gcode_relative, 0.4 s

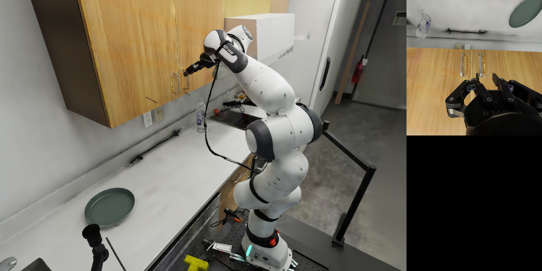R 526 -186 841, 81 8 -57, -9 100 0, 43. Camera -177 670 1145, 50 -70 -51, -81 -58 0

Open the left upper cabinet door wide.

G91 G1 X28.8 Y0.9 Z-27.4 A0.0 B0.0 C0.0 S42.2
